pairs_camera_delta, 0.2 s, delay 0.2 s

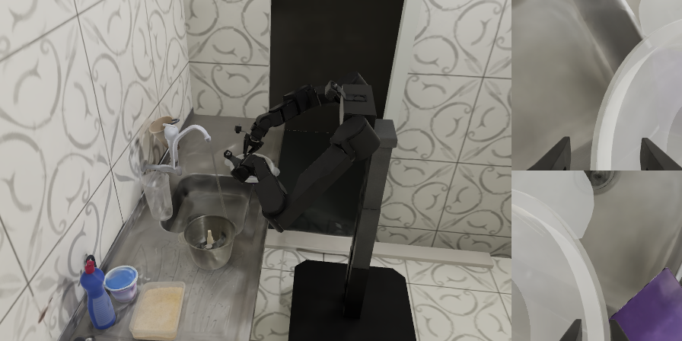R -45 -69 2027, -48 88 8, -28 -24 93, 14. L -74 17 1896, -32 24 92, 59 -70 39, 36. Camera 1226, 0 -83 -56

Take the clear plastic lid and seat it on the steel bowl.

R: position x=+0 y=+0 z=+0 grip=-14 | L: position x=+1 y=+1 z=+0 rotation rx=-0.2 ry=-0.2 rz=+0.5 grip=-36
